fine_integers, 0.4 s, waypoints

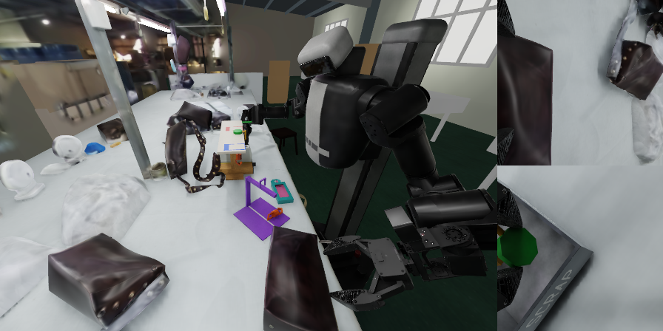R 306 -607 58, 23 -1 -97, -47 87 -12, 43. L 264 444 209, 75 -33 -57, -38 -92 3, 92. Camera 482 658 662, -15 -84 -52, -98 18 -1
30599,-60709,5771,-7367,28251,-1054,4278,26415,44413,20931,25734,-4913,13322,9240

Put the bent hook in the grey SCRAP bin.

30595,-60614,5528,-7367,28241,-1057,5760,26415,44413,20931,25734,-4913,13322,9240
